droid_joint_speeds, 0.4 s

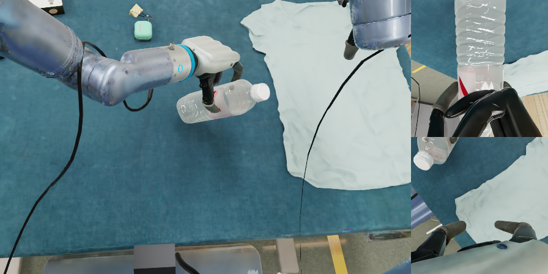R joints 79 -43 21 -113 54 75 -68, 429 -332 271, 0 12 -99, 85 -53 -6, 43, tips -4 94 123, -14 132 144, -27 84 109, -35 82 78, -49 87 64. L joints -106 -89 5 -76 25 30 9, 421 -128 131, -40 -54 -74, 81 -59 0, 58, tips 26 82 128, 44 132 145, 49 71 97, 49 79 70, 61 81 55. Camera -3 2 722, 49 -13 -86, -8 -99 11

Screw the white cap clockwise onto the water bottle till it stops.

[0.00, 0.00, 0.00, 0.00, 0.00, 0.00, 0.00, 0.50, 0.000, 0.000, 0.000, 0.000, 0.000, 0.000, 0.000, 0.000, 0.000, 0.000, 0.000, 0.000, 0.000, 0.000, 0.000, -0.51, -0.16, 0.44, -0.16, -0.58, 0.28, 0.48, 0.87, 0.000, 0.000, 0.000, 0.000, 0.000, 0.000, 0.000, 0.000, 0.000, 0.000, 0.000, 0.000, 0.000, 0.000, 0.000]
